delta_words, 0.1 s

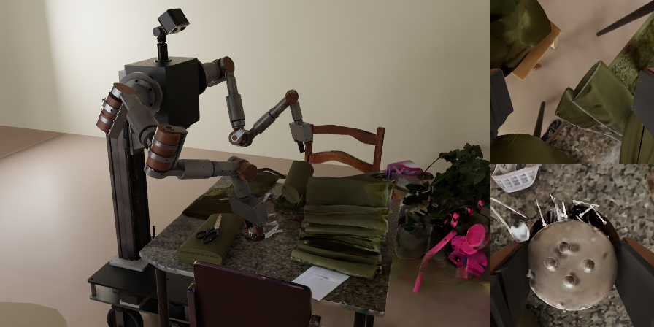R 34 805 1521, 25 95 21, 65 0 -76, 46. L 297 746 2224, 26 96 -8, 33 -17 -93, 72. Camera 900, 0 34 94, 100 0 0

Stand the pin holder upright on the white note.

R right 1 up 2 tipaway 0 close 7 L tipaway 0
